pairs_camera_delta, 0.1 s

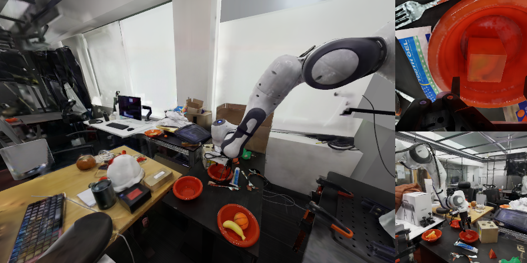R 161 230 814, 15 82 55, -81 -21 54, 67. Camera 616, 1 -93 -37

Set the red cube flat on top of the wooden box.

position x=-5 y=+0 z=+2 rotation rx=+0.4 ry=+1.4 rz=+0.6 grip=-1
